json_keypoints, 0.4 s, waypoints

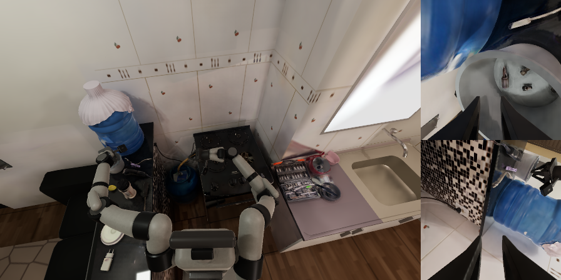R 488 88 276, 19 87 -45, -25 49 84, 21. L 535 592 228, 42 28 -86, -70 -50 -50, 20. Camera -104 -34 1159, 63 1 -77, -2 -100 -3
{"right": {"points": [466.3, -16.2, 330.2, 493.6, 78.4, 258.7, 483.4, 98.3, 292.6]}, "left": {"points": [485.1, 559.0, 331.6, 521.4, 582.3, 217.9, 549.6, 602.4, 238.1]}}

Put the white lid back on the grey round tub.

{"right": {"points": [466.2, -16.1, 330.1, 493.7, 78.2, 258.1, 483.3, 98.6, 292.9]}, "left": {"points": [442.6, 541.0, 378.4, 477.9, 566.4, 264.8, 505.8, 586.8, 285.1]}}
